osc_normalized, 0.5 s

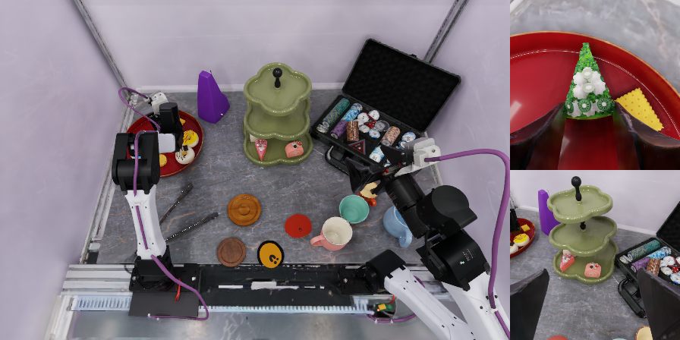R 200 -214 378, 93 37 4, 37 -93 -4, 87. L 561 391 34, 76 50 -41, 55 -83 0, 43. Camera -163 5 954, 49 4 -87, 2 -100 -3

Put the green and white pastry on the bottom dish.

[0.000, 0.000, 0.000, 0.000, 0.000, 0.000, -1.00, -0.054, -0.022, 0.319, 0.001, -0.008, -0.001, 0.33]
